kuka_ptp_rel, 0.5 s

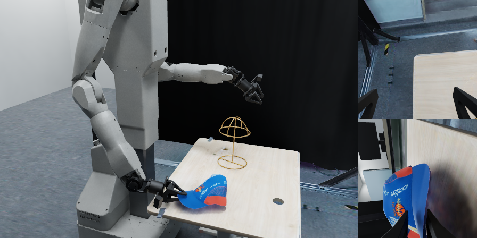R joints 16 -13 -3 52 -89 -17 42, 384 -354 51, 96 18 -22, -22 -5 -97, 21. L joints -6 9 1 -98 1 39 -1, 596 302 310, 79 10 -60, 1 -99 -16, 89. Torso joints -135. Base. Camera 752 -1376 785, -33 88 -34, 94 35 0

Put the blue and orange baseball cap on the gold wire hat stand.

R: PTP_REL {A1 -2.45, A2 0.09, A3 0.96, A4 -5.62, A5 1.09, A6 0.68, A7 11.34}
R: GRIP(0.0)
